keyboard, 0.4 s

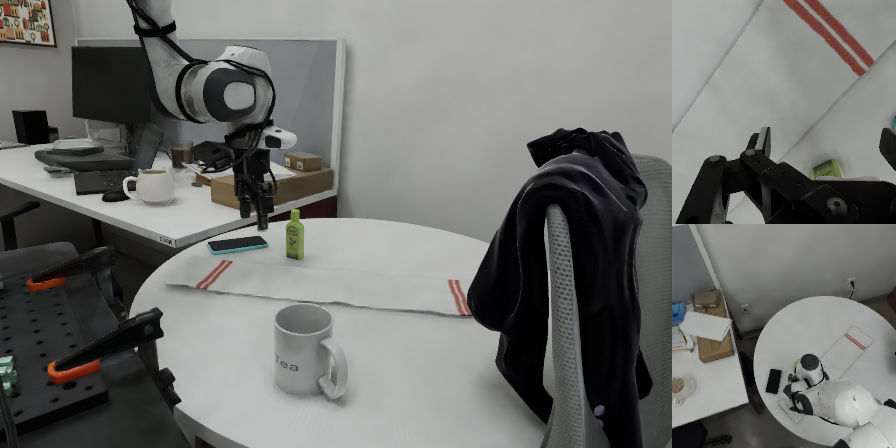R -157 297 843, 2 100 3, -55 -1 84, 88. Camera 404, 2 32 95, 100 -5 0

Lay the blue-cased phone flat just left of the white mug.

> a24 f7 w53
